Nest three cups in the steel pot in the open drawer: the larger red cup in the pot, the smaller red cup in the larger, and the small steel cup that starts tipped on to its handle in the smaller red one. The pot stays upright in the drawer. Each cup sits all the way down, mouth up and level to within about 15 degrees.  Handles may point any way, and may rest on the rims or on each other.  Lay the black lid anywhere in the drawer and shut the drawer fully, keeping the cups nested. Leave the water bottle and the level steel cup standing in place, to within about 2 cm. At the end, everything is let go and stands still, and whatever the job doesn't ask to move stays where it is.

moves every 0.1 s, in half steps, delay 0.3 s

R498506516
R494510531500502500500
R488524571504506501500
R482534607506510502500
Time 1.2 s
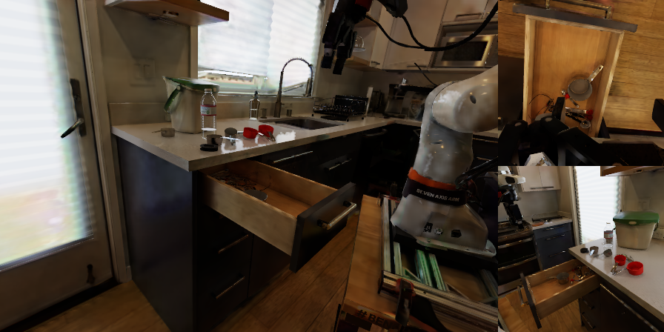C519 R547494404489599500442493418082e670441372

R477546643508516502488
R474554663508520502488
R473558675510524503467
R472560677512526503476
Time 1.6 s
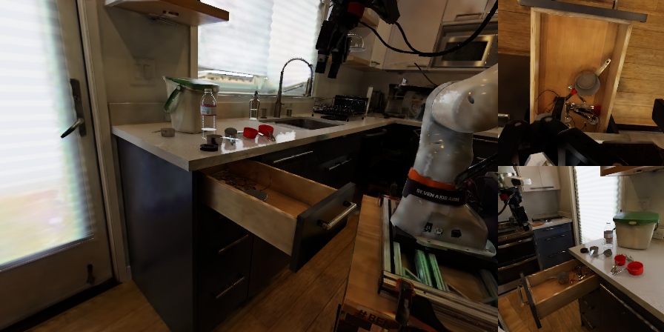C519 R545498415488599502438494422080e666439372

R472560677514530504476
R470560676514530504485
R472558677514534502495
R470558676514536502500
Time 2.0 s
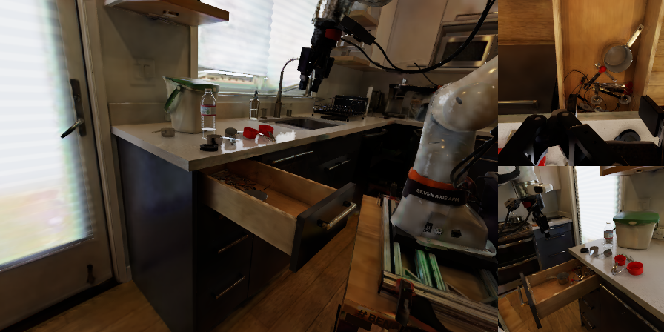C519 R541507440486599509428496431051e655432374

R468554678514538504500
R464552679514538504500
R464554683514536504500
R462554684514536504500
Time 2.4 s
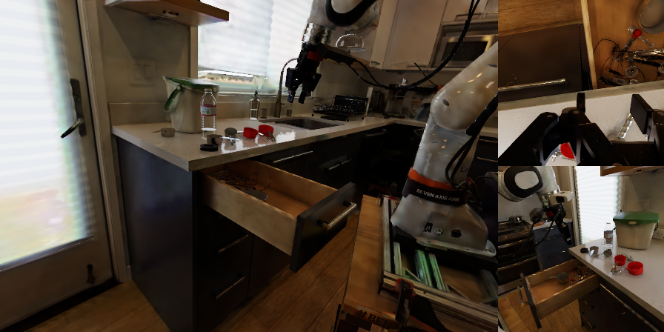C519 R538516465486597519417499444046e639426381

R462558684512534503500
R462562684510532503500
R463564672508526502500
R464564660508522502500
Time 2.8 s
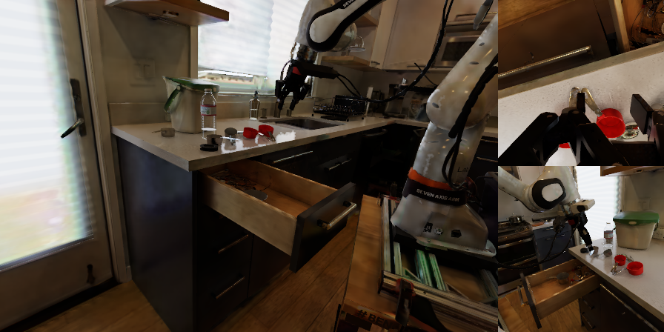C519 R535524490487595528408500460046e623423394

R471558620506514502500
R475550587506510502500
R484528552504506501500
R489508532
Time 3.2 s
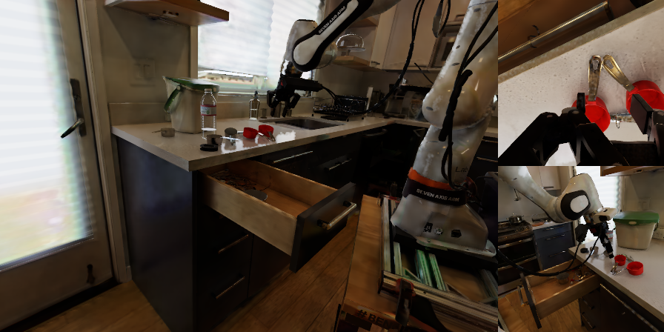C519 R531535511490594532405500470046e611425409

R494494521
R499488518
R500488515
R503490513
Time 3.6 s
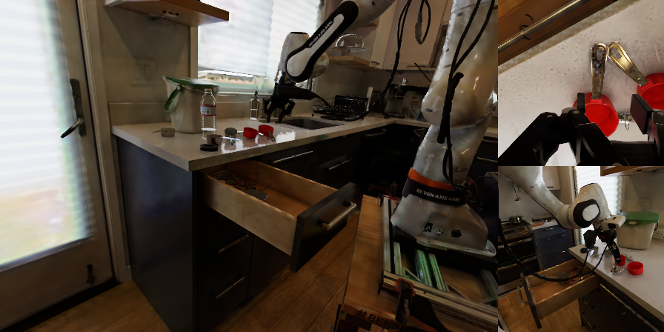C519 R529540516490594532404500472046e606427416

R503492511
R502496509
R501498504
hold
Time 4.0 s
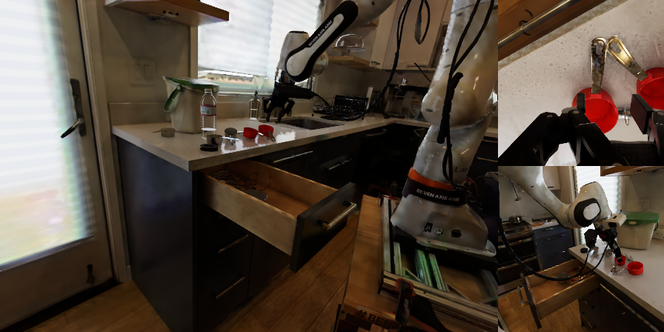C519 R529538517490594534404500472046e605427416

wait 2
R497516505
R493532511
R489552518
R488566524
R487566526
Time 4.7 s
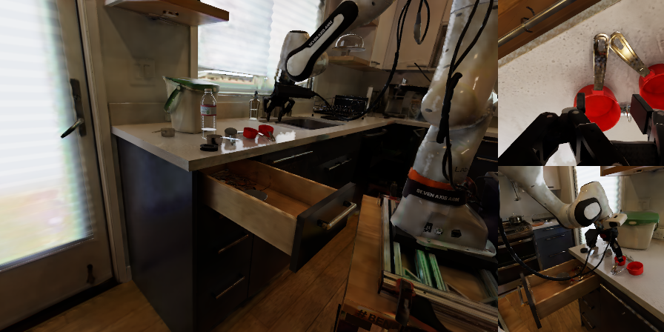C519 R529539518490594534404500473046e605428418

R489560526
R490548522
R491538518
R495528513
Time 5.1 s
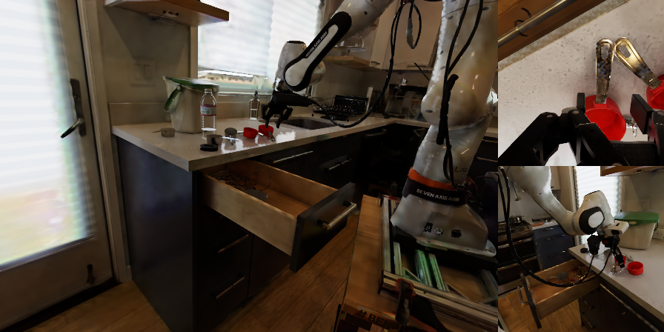C519 R528549520491594534404500473046e601430422

R497522510
R498512506
R499506504
R497500503
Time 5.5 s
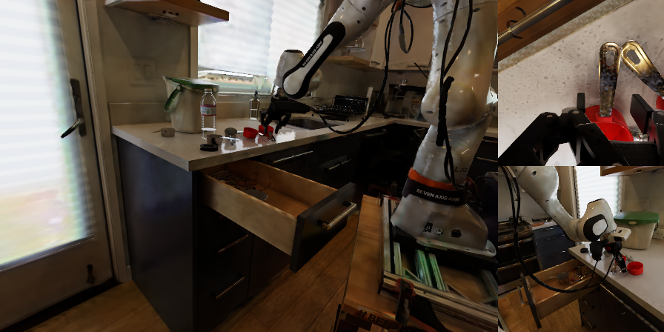C519 R528554522491594534404500473046e599432426

R497498503
R498500501
hold
hold
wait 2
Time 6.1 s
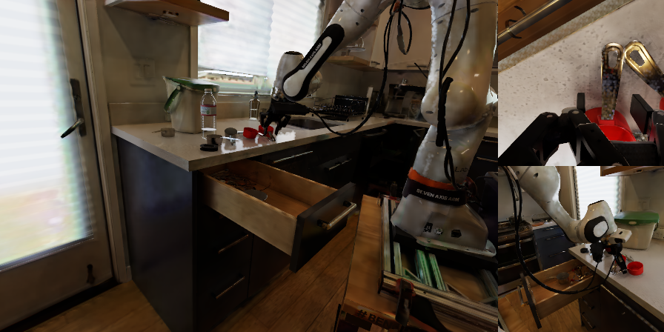C519 R528555523490594534404500473046e598433427

hold
hold
hold
R499500498501500498460
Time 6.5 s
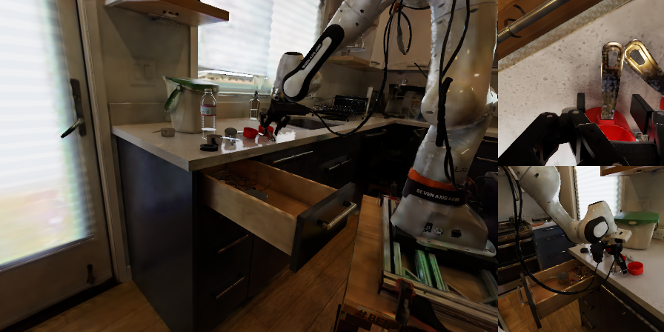C519 R528555523490594534404500473046e598433427

R501498498501500498460
R501500498500500500460
R500500500500500500466
R502500501500500500475
R502500501500500500485
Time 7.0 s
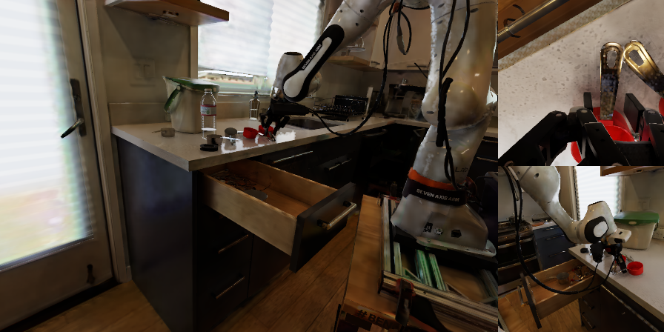C519 R527555523490593534404500473024e598433427

R500500500500500500485
R500500500500500500485
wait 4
R501484498
R501470498
R500442485
R498418468
R498416421495494497490
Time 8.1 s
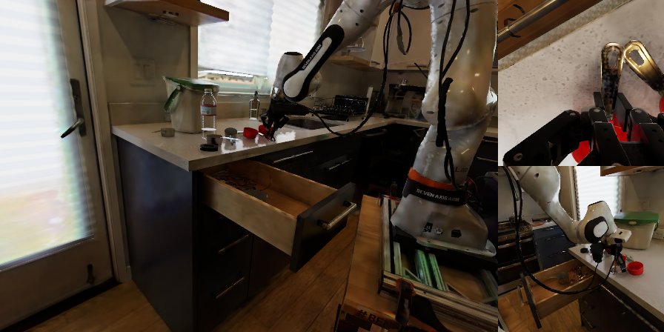C519 R527555523490593535404500473015e598433426

R497422377491490494490
R500450335486480490490
R504474311484474490490
R510496302483468487490
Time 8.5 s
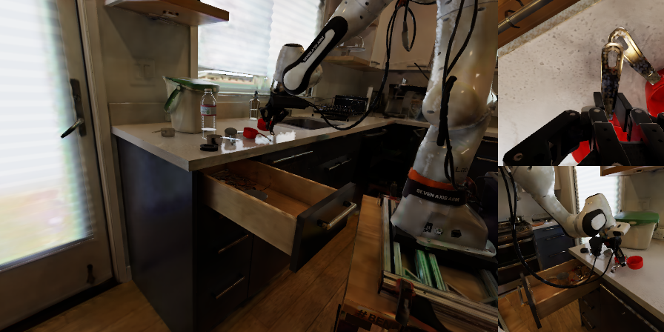C519 R525545518490593535404500471015e601430421

R514510303481464487490
R515516308481460485490
R516516312479458484490
R514516313479456484490
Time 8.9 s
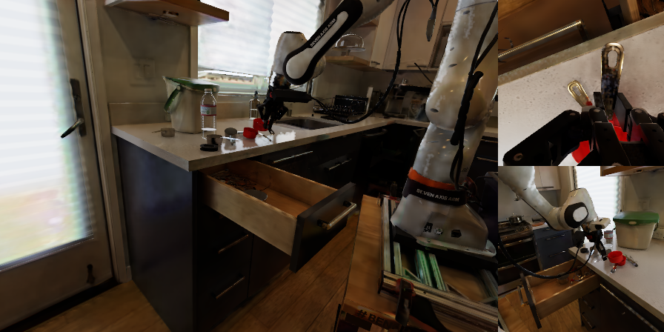C519 R521544492490596527409502458015e607425410

R513514315479454484490
R512516319481456485490
R512516321481456485490
R511524323483460485490
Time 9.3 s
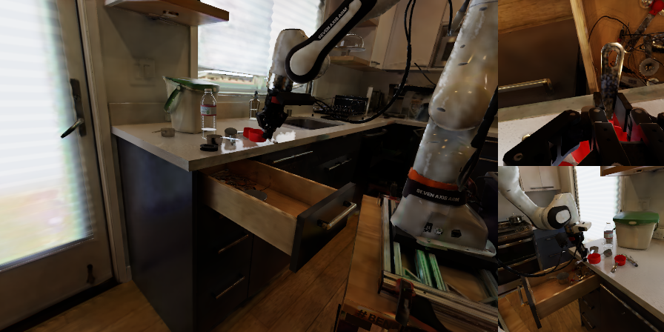C519 R520549465492599515420503440015e610424402

R510530327483462487490
R510540350486470490490
R512550375488474491490
R512552423491482494490
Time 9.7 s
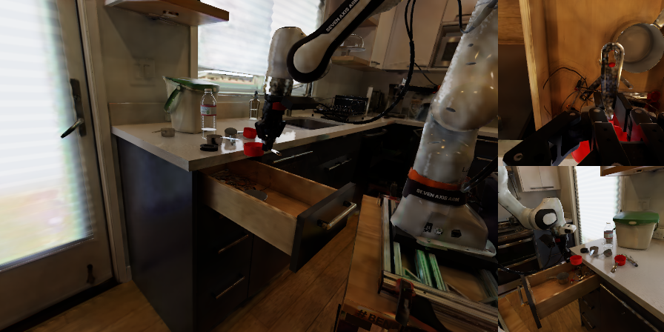C519 R518554438497600506434502425015e612423398

R507554458493488496490
R504540485494492498490
R502524494494496500490
R499510498
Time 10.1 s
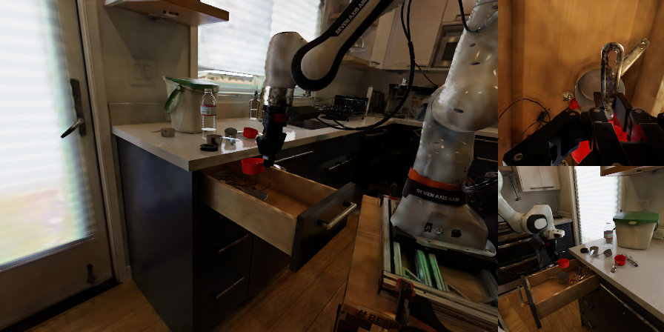C519 R519561422501600502442502419015e610424397

hold
hold
hold
hold
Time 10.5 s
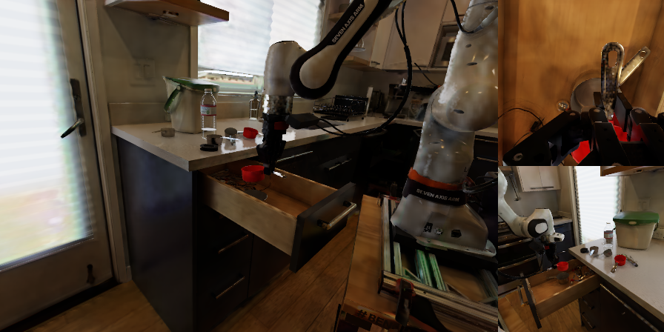C519 R520564422501600501442502418015e607424398

hold
hold
hold
hold
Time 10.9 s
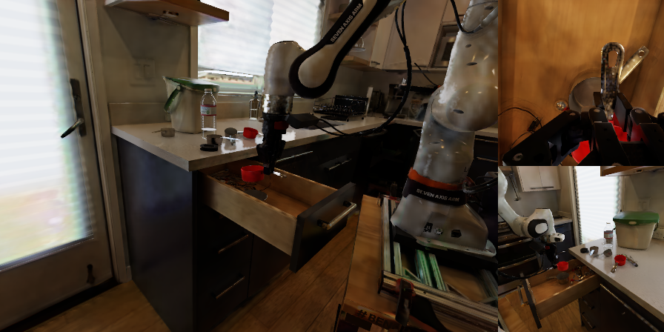C519 R519564422501600500443500418015e607424398

hold
hold
hold
hold
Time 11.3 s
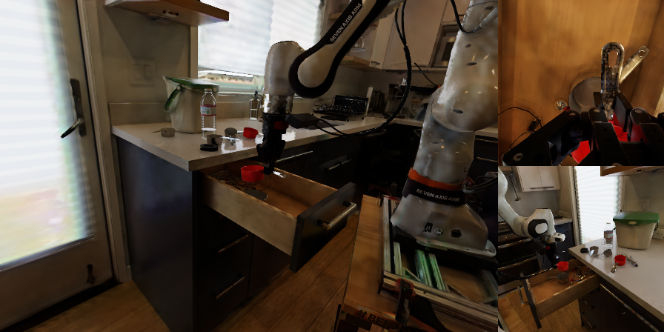C519 R519564422500600499444500417015e607424398

R504514499501500498490
R507532498
R511554497501498498490
R514576495
R516582496
R514580495501498496490
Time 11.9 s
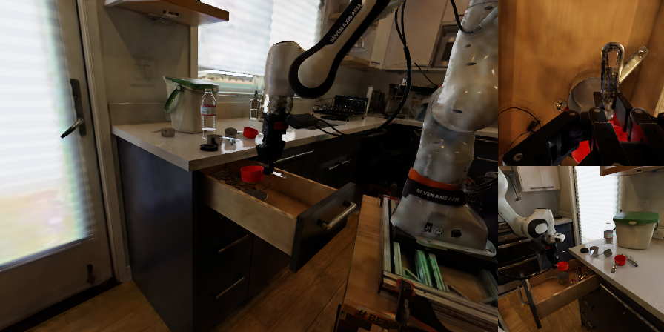C519 R519566421500600499444499417015e605425399

R509570496
R507562498
R507554498
R506548500
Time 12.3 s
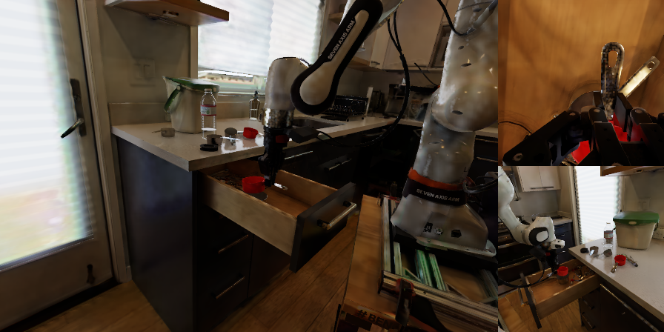C519 R521575420501600499445499416015e599426402

R508542500
R508538502
R508534502
R508532500
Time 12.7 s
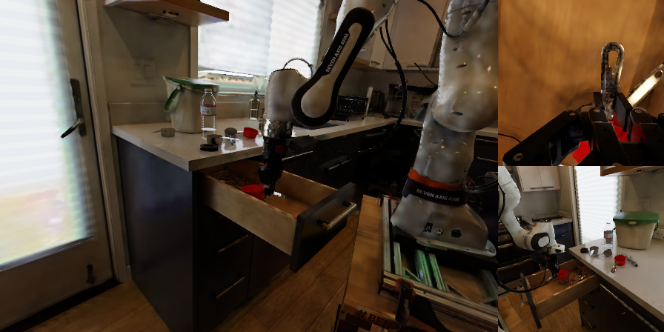C519 R521581420501600499446499416015e594428405

R506524500
R506520500
R504516501
R504514501
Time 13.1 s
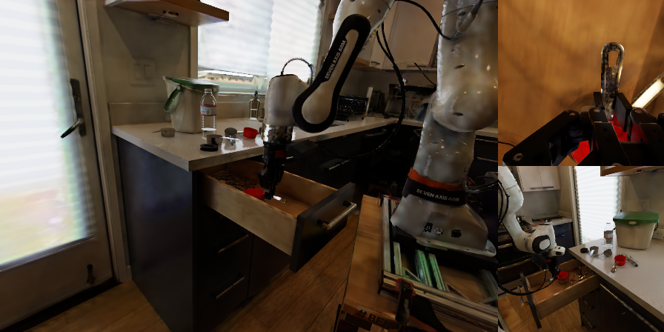C519 R522584420501600499445499416015e592429407

R504512501
R504512501
R504512499
R502508499
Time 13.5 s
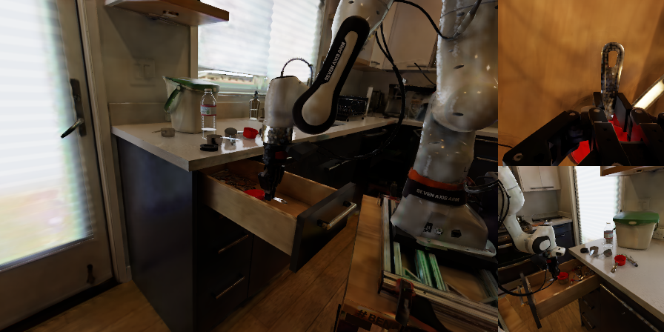C519 R522585420501600499445500416015e591430407

R501504498
hold
hold
hold
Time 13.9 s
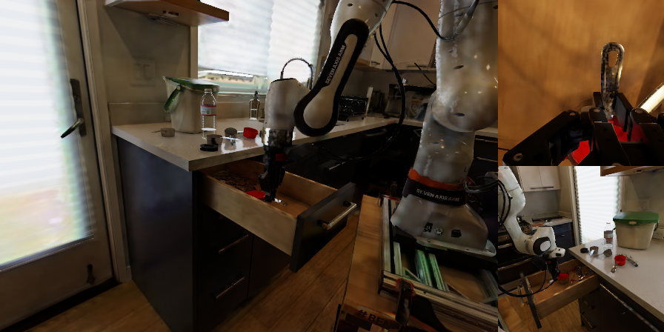C519 R523586420502600500445501417015e590430408

R498498499500500500516
R498498499500500500516
R498498499500500500516
R500498500500500500509
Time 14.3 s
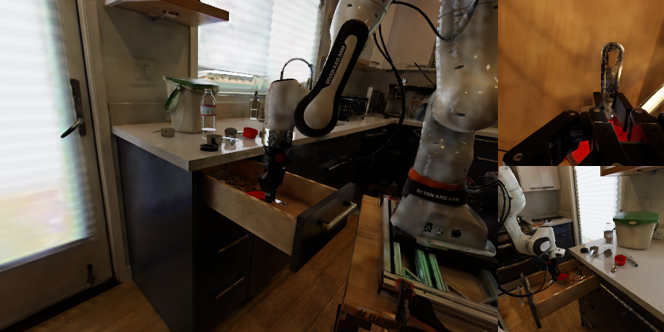C519 R523586420502600500445501417015e590430408

hold
hold
hold
hold
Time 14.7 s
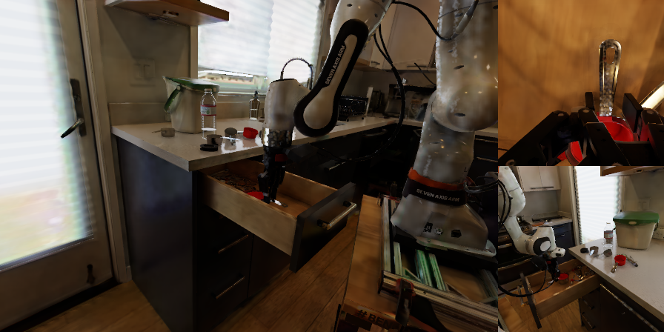C519 R522586420502600500445501417031e591430407

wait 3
R502482501
R502464501
R502420507
R505382512
R508348539501494502506
R512328565502492507506
R516342604506490510513
R520362629505490512509
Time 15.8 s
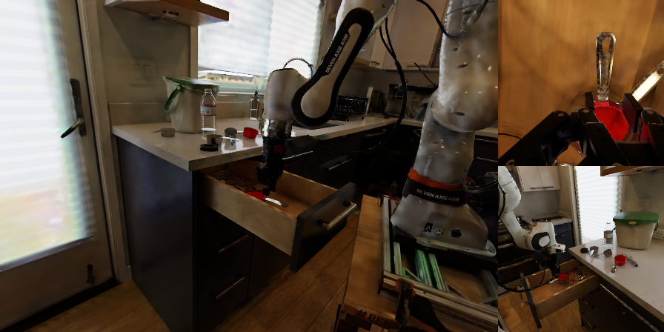C519 R520575422501600500444500417032e599427403

R521400650507488512507
R516430661505486514500
R512454668505486514500
R506468673505486514500
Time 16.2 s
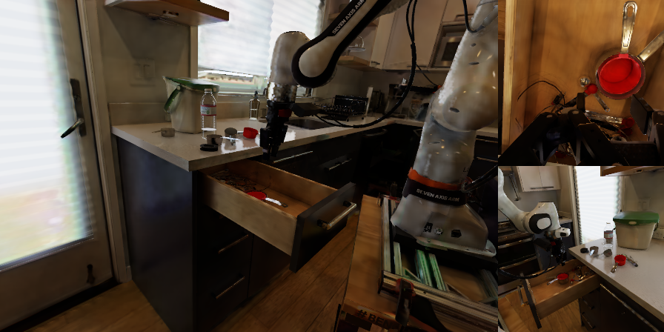C519 R521552440493600505447501415046e614423397

R498474675506486516500
R490480679508484517500
R485484682506484516500
R484486686506486516500
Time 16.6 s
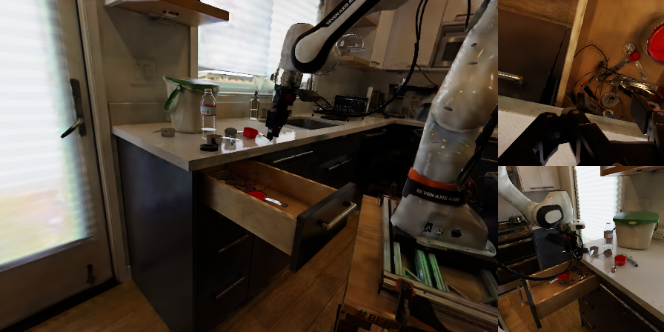C519 R524544466485598509451501413046e616423400

R483488682507488512500
R484490673506488510500
R483496636504490507500
R481502603501492504500
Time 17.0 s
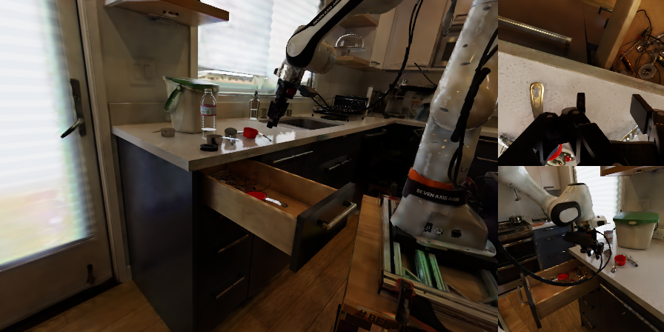C519 R525539492477596512455500411046e611424407

R482506559498492501500
R486508529496494501500
R488508513496494501500
R492506506496494501500
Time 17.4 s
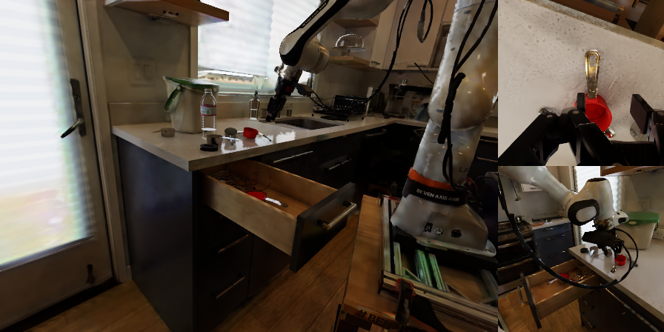C519 R524537510473595515457502410046e606427414

R495506503496494499500
R497506503496494499500
R497506503
R499506504
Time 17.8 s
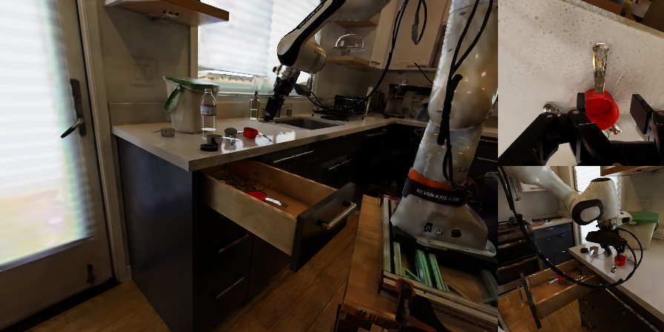C519 R523538511473595514457502410046e604427416

R499504504
hold
hold
hold
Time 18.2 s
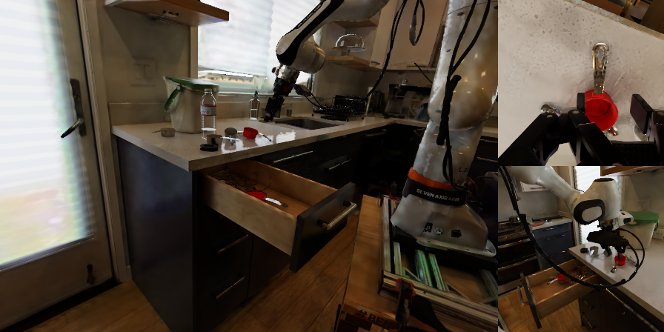C519 R523538512473596513459501409046e603428417

hold
hold
hold
hold
